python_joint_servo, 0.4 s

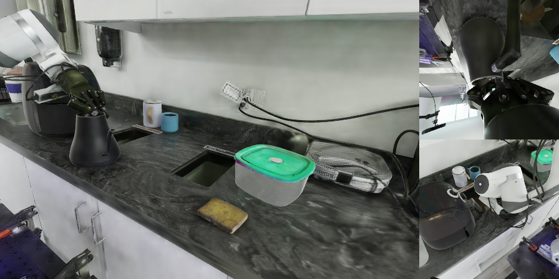R joints 7 -5 25 -141 -46 116 141, 431 87 142, 22 -65 -73, 97 19 13, 11. Camera 6 -535 336, 83 43 -35, 48 -87 8
arm.servo_j([0.114, -0.084, 0.435, -2.469, -0.809, 2.029, 2.453])
arm.gripper.move(0.011)

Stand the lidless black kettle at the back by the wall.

arm.servo_j([0.112, -0.115, 0.430, -2.462, -0.788, 2.017, 2.413])
arm.gripper.move(0.000)
